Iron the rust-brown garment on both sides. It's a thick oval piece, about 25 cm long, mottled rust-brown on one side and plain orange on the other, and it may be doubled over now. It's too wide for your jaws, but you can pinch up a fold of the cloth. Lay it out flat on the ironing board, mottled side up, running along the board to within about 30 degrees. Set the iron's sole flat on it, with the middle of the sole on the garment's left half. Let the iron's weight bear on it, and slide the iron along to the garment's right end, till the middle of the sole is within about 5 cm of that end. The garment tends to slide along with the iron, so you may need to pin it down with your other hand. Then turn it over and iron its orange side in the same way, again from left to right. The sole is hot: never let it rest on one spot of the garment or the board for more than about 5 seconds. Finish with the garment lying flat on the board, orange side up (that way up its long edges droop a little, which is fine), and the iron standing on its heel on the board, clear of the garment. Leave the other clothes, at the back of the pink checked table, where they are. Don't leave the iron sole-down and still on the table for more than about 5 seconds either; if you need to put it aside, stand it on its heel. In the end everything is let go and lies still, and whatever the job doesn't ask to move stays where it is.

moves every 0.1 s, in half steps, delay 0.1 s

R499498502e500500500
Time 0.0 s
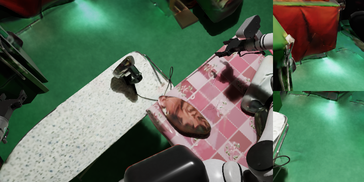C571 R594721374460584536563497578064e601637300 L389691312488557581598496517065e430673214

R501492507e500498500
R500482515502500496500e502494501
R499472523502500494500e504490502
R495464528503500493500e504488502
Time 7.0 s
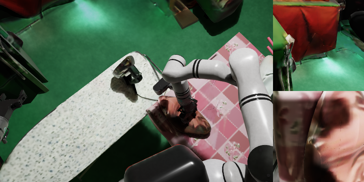C571 R558739298533589468570500572043e572639309 L389691312488557581598496517065e430673214

R499506497
hold
hold
hold
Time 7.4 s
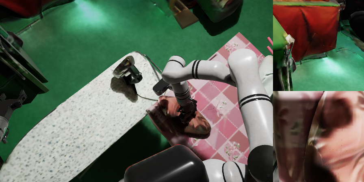C571 R558740298533589468570500572043e572640308 L389691312488557581598496517065e430673214

hold
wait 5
R500504500
R500508500
R500510500
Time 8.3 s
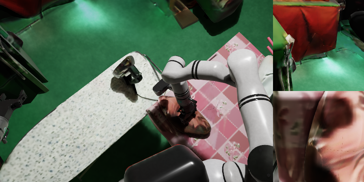C571 R558741298534588468570500572043e572640308 L389691312488557581598496517065e430673214

R500506500
R499508502
R499510502
R499512502
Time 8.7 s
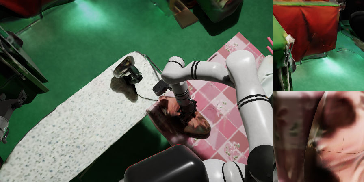C571 R558742298534588467570500572043e571641308 L389691312488557581598496517065e430673214

R499512502
R499508502
R499506502
R499506502e503510497
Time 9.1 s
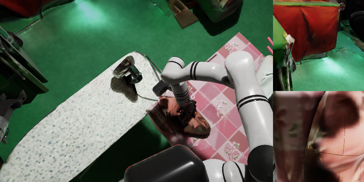C571 R558743298534588467570500572043e571642308 L389691312488557581598496517065e430673214

R499506502
R499504502
R499504502
R499504502
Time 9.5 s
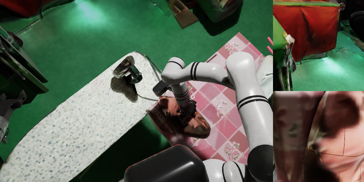C571 R558743298534588467570500572043e571642307 L389691312488557581598496517065e430673214

R499504502
R499504502
R499504502
R499504502
R499504502
R499504502
R498504504500500500460
R498504504500500500460
R497504501501500503469
R495502502501498503474
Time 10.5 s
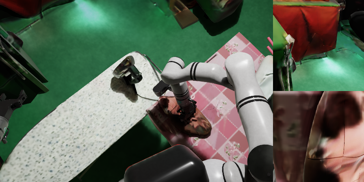C571 R559743298534588467570500572027e571643307 L389691312488557581598496517065e430673214

R495502502502500501474
R497502503502500501474
R497502503
R497500503
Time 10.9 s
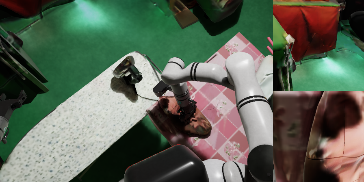C571 R559743298534588467570500572027e571643307 L389691312488557581598496517065e430673214

R497500503
R497502503
R497502501
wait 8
R497498501 L504508491497506501500
R497494501 L508514482495514502500
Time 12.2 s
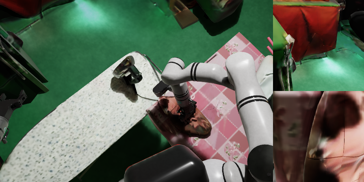C571 R558743298534588467569500572027e571643307 L389691312488557581599497516065e430672213

R497492501 L506520474492516503500
R499490502 L506518474492514503500
R500490500 L504514480495510502500
R501488498 L506514481495512502493
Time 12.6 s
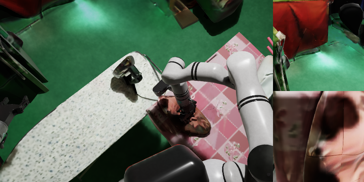C571 R558743298534589468569500572027e572642308 L391694308495560580600500506065e427671211

R502488496 L507516477492514503493
R502486496 L508518475492514503495
R503486497 L508518475492516503500
R503488497 L507516479493512501500
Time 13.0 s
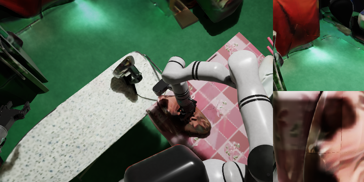C571 R558741298533589468569500572027e572641308 L393697304502564577600502496058e425670209

R503486497 L504514480495510502500
R502484496 L507518477495514502500
R503484497 L509520473492516503500
R503484497 L508518475492514503500
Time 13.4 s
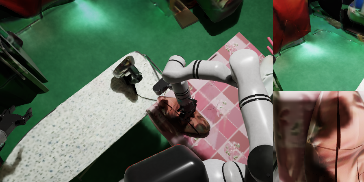C571 R558739298533589468569500572026e573640308 L395701299509568573599504484058e423668207

R503486497 L506512481493510501500
R502484496 L504514480493512501493
R500500500500500500490 L500500500500500500493
R500500500 L500500500500500500500
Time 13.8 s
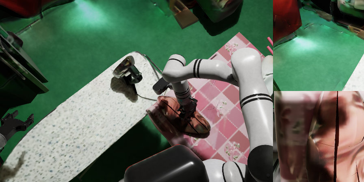C571 R557738298533589468569500572026e573639309 L395703296512570570598505479054e421667206

hold
R503496497 L500504496
R503496497
R503496497
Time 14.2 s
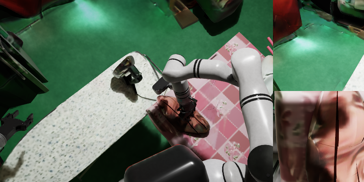C571 R557738299533589469570500572026e573639309 L395704296512570570597505478051e421667206

R504488495 L504506491497506501500
R506480492497500497490 L508512482495512502500
R505474493 L510516476492514503500
R505474493497500497490 L510516476492516503500
R504476495 L508518475492516503500
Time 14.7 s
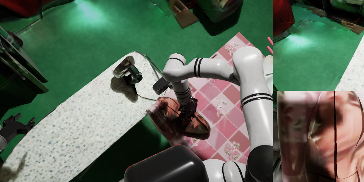C571 R558735298534588468570500572026e573637309 L397707292517574565595506468051e419665206

R502478496 L508516475492514503500
R499480497 L509516478492516503500
R499480497 L507516477492516503500
R501484498 L505510483495512502500
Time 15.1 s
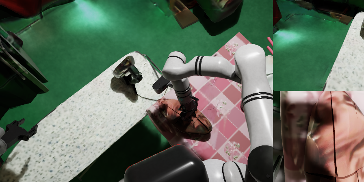C571 R557732297534588468570500572026e574635310 L399710287522577560591506459051e418664205

R501482498 L507510483495512502494
R499480497 L509514480495514502494
R499478497 L509516478492516503495
R499480497 L509516478492514503500
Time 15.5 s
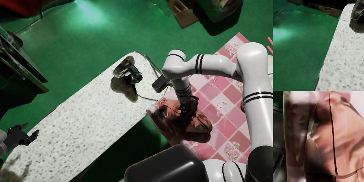C571 R557729297534588468570500572026e574634310 L400713283526580554586506450046e416662205

R501484498 L507512483495512502500
R501482498 L506514481495512502500
R502480496 L507514479494514504500
R500480496 L509516478492516503500
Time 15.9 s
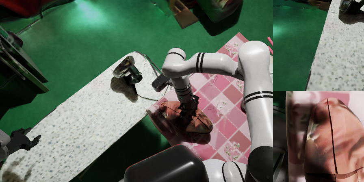C571 R556726297534588468570500572026e574632310 L402716279529583548581506442045e415661205

R499480497 L507516477492516503500
R501482498 L505512483495512502500
R501484498 L504512484495510502494
R502482496 L505512483494512504494
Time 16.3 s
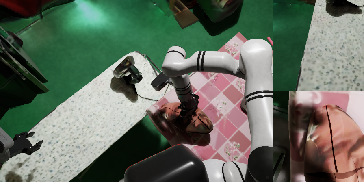C571 R556723297534588468570500572026e574630311 L403719275532585542575504434044e414660206

R501482498 L506512481494512504500
R501484498 L505512483495510502500
R501486498 L504512484495510502500
R502486496 L504510486495508502500
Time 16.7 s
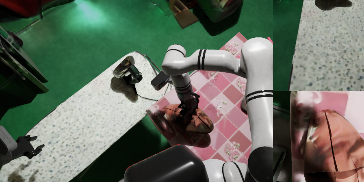C571 R555721297534588468570500572026e574629311 L405722271534587535568503427039e414659206

R503488497 L502506490497506501500
R502488496 L502506490497506501500
R501488498 L502506490497506503500
R501490498 L502506490497506503500
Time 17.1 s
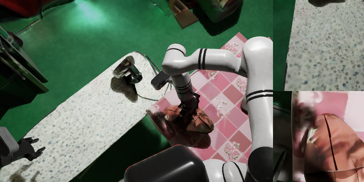C571 R555719297534588468570500572026e574628311 L405723270534588532565502424039e414659207

R503490499 L504506491497506501500
R503490497 L504506491497506501500
R503490497 L501506492497506501500
R502490496 L501506492497506501500
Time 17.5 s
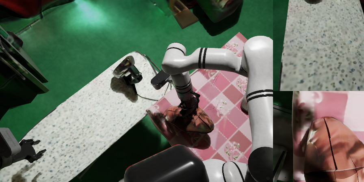C571 R555718297534588468570500572026e574627311 L406724268535589530562502422039e414659207

R501490498 L501506492497506501500
R501490498 L501506492497506503500
R503490499 L501506492497504503500
R503490497 L503506493497504501500
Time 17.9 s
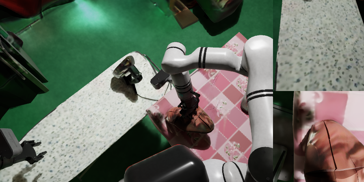C571 R554717297534588468570500572026e574627311 L406725266535590527559501419039e414658207

R503490497 L504506491497506501500
R502490496 L504506491497506501500
R501492498 L502504496
R503494499
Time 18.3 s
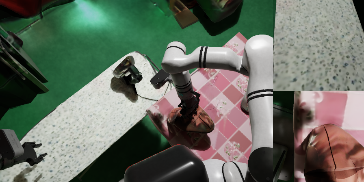C571 R554716296534588468570500572026e574626311 L407726265535591524556500417039e414658207

R503494499
R503496497
R503496499
R503498499
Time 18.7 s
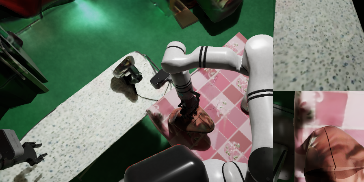C571 R554716296534588467570500572026e574626311 L407726265535591524556500417039e414658207

hold
hold
hold
hold
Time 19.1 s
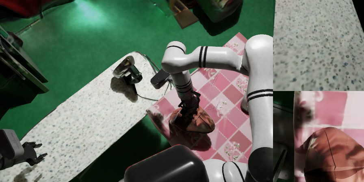C571 R555716296534588467570500572026e574626311 L407726265535591524556500417039e414658207

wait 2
R490492498500508500490
R480486496500516500490
R475482498500518500490
R477482497500518500490
